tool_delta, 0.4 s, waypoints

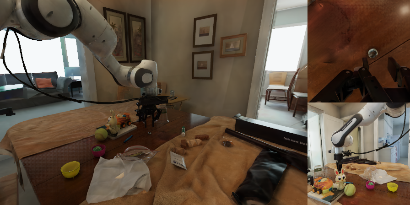R -27 332 781, -1 100 0, -98 0 -21, 38. Camera 385, 0 25 97, 100 0 0

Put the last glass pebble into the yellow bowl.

R502500536500500500500
